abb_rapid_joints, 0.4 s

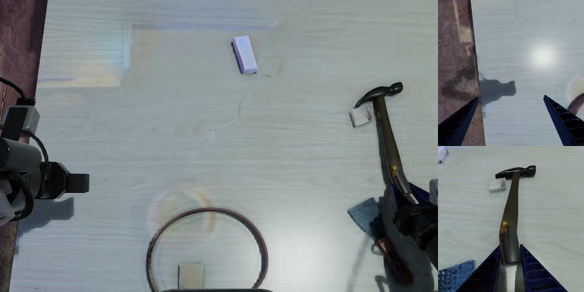R joints 41 -61 -35 -128 -75 34 -95, 346 -427 77, 81 13 -57, 16 -99 0, 30. L joints -89 94 -57 -129 100 86 28, 329 240 178, 27 -1 -96, -1 -100 0, 103. Camera 146 -5 902, 33 -6 -94, -1 -100 6
T_ROB_R: MoveAbsJ [41.3,-61.2,-34.5,-128.5,-75.4,34.0,-94.8], vmax, fine, tool0;
T_ROB_R: g_MoveTo 30.4;
T_ROB_L: MoveAbsJ [-88.9,93.5,-56.7,-128.6,100.5,86.5,28.3], vmax, fine, tool0;
T_ROB_L: g_MoveTo 103.1;

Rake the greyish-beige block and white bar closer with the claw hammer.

T_ROB_R: MoveAbsJ [33.3,-57.3,-31.5,-129.9,-54.0,42.6,-73.0], vmax, fine, tool0;
T_ROB_R: g_MoveTo 0.0;
T_ROB_L: g_MoveTo 103.2;
